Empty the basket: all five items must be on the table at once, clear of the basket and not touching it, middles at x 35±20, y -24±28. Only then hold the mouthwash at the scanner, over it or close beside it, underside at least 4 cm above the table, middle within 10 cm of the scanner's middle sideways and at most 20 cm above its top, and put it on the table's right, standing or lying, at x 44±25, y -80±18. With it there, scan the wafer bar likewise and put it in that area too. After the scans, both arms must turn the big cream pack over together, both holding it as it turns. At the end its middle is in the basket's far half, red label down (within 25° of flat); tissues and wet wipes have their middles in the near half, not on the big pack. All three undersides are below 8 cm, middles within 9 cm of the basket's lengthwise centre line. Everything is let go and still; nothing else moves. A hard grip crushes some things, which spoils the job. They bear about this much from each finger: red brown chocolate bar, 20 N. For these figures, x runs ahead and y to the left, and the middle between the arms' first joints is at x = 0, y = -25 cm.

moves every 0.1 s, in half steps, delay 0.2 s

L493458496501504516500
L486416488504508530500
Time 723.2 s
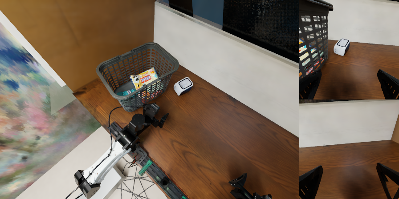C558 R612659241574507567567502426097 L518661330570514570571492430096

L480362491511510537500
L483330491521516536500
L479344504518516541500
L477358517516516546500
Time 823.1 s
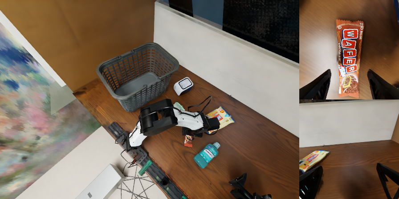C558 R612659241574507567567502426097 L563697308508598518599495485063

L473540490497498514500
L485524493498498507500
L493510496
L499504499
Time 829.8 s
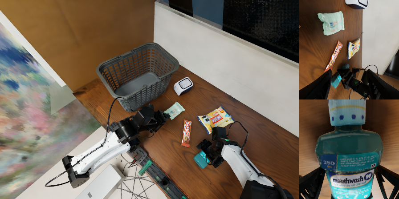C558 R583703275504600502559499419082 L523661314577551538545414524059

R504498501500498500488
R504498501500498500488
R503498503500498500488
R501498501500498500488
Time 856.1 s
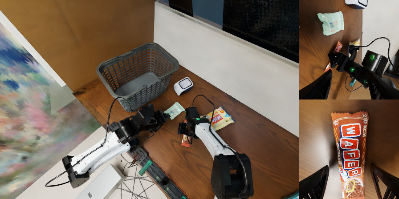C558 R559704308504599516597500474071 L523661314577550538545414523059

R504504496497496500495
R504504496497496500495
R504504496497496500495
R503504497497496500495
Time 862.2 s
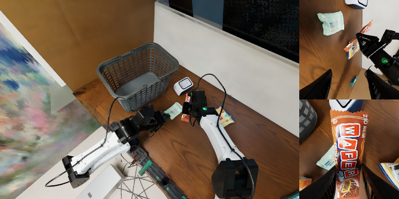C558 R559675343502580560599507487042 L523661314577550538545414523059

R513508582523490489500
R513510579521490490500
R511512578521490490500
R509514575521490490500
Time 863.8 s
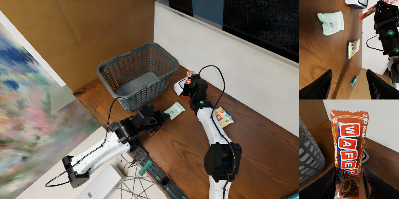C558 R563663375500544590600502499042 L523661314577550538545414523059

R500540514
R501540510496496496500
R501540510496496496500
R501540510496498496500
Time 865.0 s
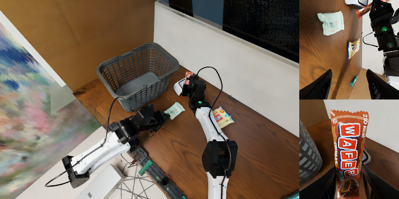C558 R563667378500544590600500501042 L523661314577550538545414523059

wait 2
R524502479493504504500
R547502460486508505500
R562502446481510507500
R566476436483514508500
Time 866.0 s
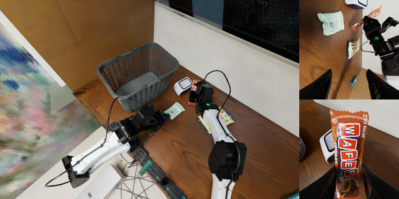C558 R578675366506560579600502491042 L523661314577550538545414523059

R538462436491512511500
R545472423487514513500
R536462440493512510500
R536454440496514510500
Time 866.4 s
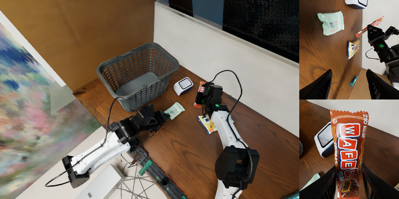C558 R585674358508566574599505485042 L523661314577550538545414523059

R535454433493514510500
R541460421490516513500
R534458440496514510500
R534460440496516510500
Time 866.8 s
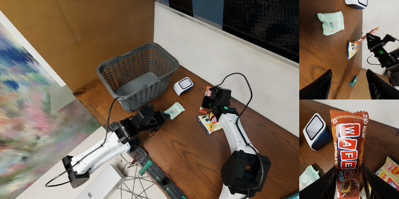C558 R593673349511573568597507477042 L523661314577550538545414523059

R531468431491516511500
R537472420488518511500
R531466437494514508500
R532464435494516508500
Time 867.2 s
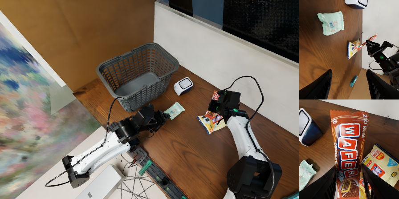C558 R601673339513578561595509469042 L523661314577550538545414523059

R531468428493516510500
R537472420491518511500
R528470437497516508500
R528470437496516507500
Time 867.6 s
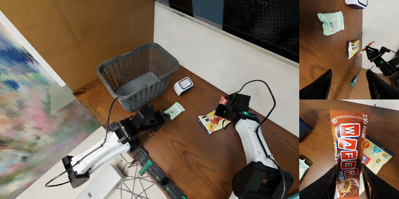C558 R608673330515583554591510460042 L523661314577550538545414523059

R525474428493516510500
R534478417490520510500
R528474434496516507500
R527474435496516507500
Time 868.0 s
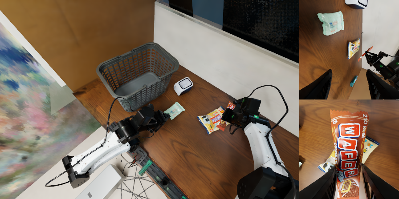C558 R615673320516587547587510452042 L523661314577550538545414523059

R525478428494518508500
R532480419491520508500
R525478434494516506500
R524478435494516506500
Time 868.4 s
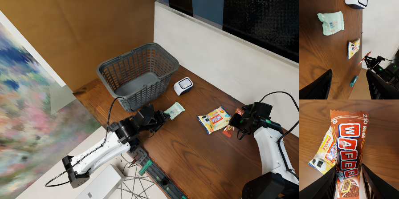C558 R622673310516590540582510443042 L523661314577550538545414523059

R524482430493516507500
R532482419493520507500
R525480434496516504500
R521480432496516504500
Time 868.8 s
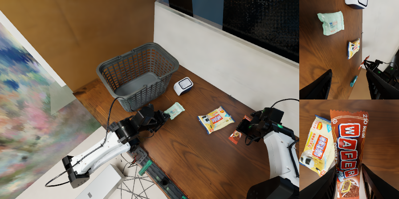C558 R629674300516593533576510436042 L523661314577550538545414523059

R521484430494516506500
R528486417491518506500
R522484434494514503500
R520486434494512503500 L525504506500502500500
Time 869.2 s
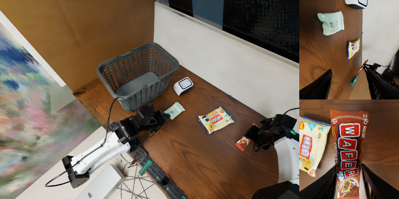C558 R636675290516595527569509428042 L523661314577550538545414523059

R521488430494512503500 L551506512500504500500
R528492417491514503500 L566520514496506504500
R520488434493512501500 L545530509494502508500
R518490435493510501500 L547532508493500507500
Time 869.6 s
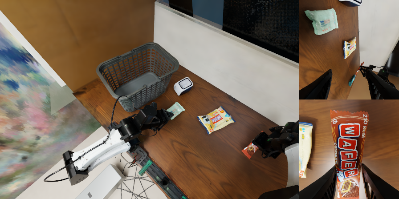C558 R643676280515596522562508422042 L531659315580547536543412520059

R520496431493510501500 L558526505
R528500420491512503500 L569534505496498504500
R520502431491510503500 L547532505496496504500
R517508434491508503500 L547530505497496503500
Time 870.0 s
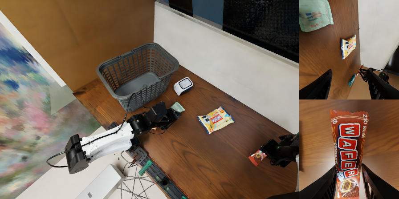C558 R649677271515597519556507417042 L542661316581548533544412519059

R518516432490508501500 L557528501500496500500
R524524421489510503500 L569532497
R517522434490508504500 L547532499499496504500
R518530438490508504500 L549524502501494499500
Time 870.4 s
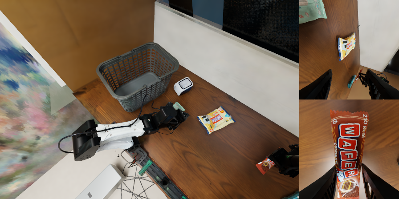C558 R655678261515598515550506414042 L552667316581549532545413519059

R518542438489508505500 L565512501504494490500
R522556428487508507500 L574528496503496494500
R518570427487508507500 L572538497501496496500
R514574434487506507500 L574538498502494493500
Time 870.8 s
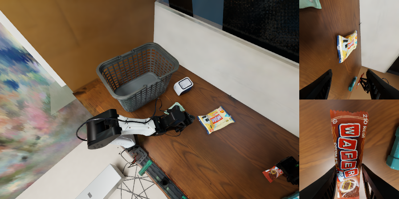C558 R661681252517598513545504411042 L562672315582546533543411518059

R505570445489504508500 L567540497502494493500
R495574463490502507500 L559550498503494494500
R486576477491500508500 L552550502503494494500
R479574484491498508500 L544550502501496496500
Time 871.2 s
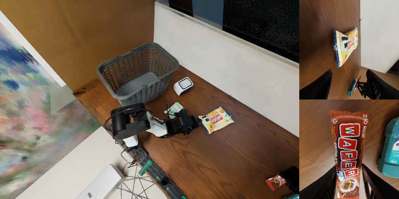C558 R667691244518598510541502409042 L575680315585541534538409516059

R478560485493498510500 L531538501
R478546488493500507500 L525532500
R480536488494500506500 L521528502
R480534488493500507500 L518526502
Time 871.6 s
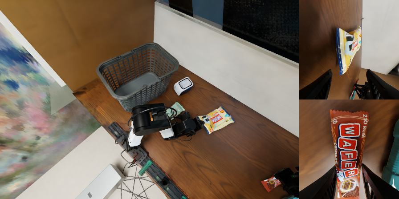C558 R666698244517598510542502409042 L579687315585540535537408515059

R480534488493500507500 L516524502
R480532488493500507500 L513520502
R480530488493500507500 L513518502
R480528488493500507500 L513518502
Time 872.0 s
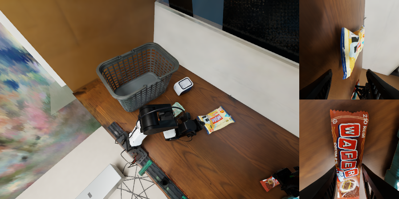C558 R667700244517598510542502409042 L580691316585540535537408515059

R480530488493500507500 L511518503
R480528488494500506500 L511514503
R480524488494500506522 L507510502
R478522488494500508522 L508504500
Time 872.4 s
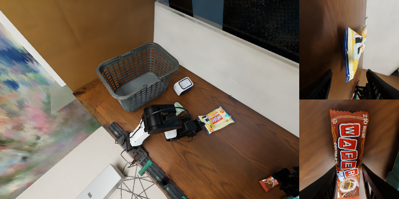C558 R667701244517598510542502409042 L581693316585540535537408515059

R478522488494500508512 L506502500
R478520488493500507500 L506504500
R478520488493500507500 L506504500
R482518490494500506500 L504504501
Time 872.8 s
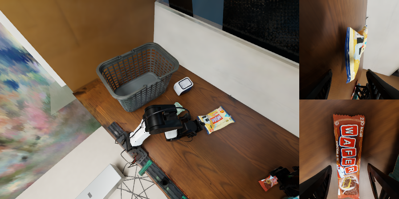C558 R667701244517598509541502409064 L582693316585540535537408515059

R486512494496500504500
R492506497
R494504500
hold
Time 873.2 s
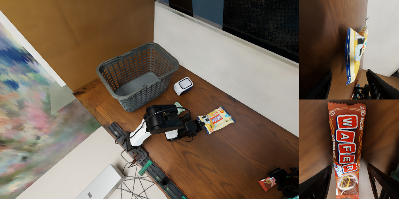C558 R665703242515599507541500409064 L582694316585540536536408516059

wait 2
L528502512
L555506525
L555506525
L548510523
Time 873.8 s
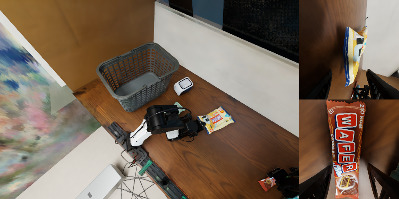C558 R665704242515599507541500409064 L587694317585538536535408516059

L542512526
L539512526
L532508522
L520506514
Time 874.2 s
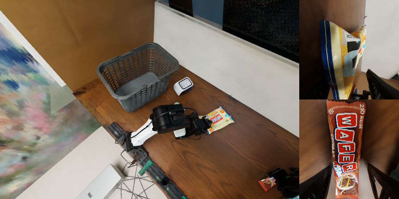C558 R665704242515599507541500409064 L596695321585539537535408516059

L511500512
L507484510501502501495
L508468511503502500495
L511452512501502499494
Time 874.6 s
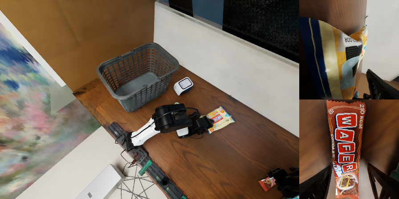C558 R665704242515599507541500409064 L598696321584540537536408517057

L515434513
L514432512503504492460
L514436512504504487460
L513440513504504487463
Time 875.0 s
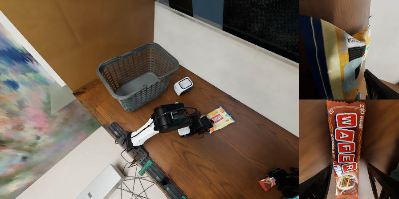C558 R665704242515599507541500409064 L598696322582545536541411518038

L513440513504502487464
L513440513504502487465
L514440512504502487465
L513442510506502489490
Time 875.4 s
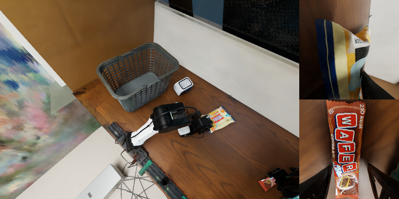C558 R665704242515599507541500409064 L598696322582545535541411518036

L514452506506502489490
L510470502504502493490
L503492500
hold
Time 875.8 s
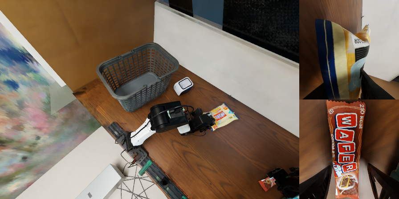C558 R665704242515599507541500409064 L600688323584540536536408516036

hold
R504480501 L506484503
R513460504 L513466504
R517426506 L513426504
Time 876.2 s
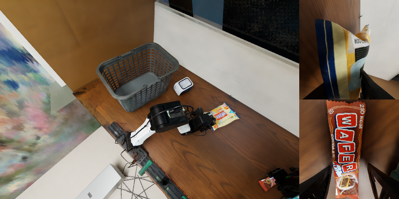C558 R665704242514599507541500409064 L600688323584540536537408516036

R534392515504500490500 L511388503
R529374533521496493500 L504370507503510494490
R515368544535492499500 L498374510504518496490
R495370561548490506506 L488398514506530503490
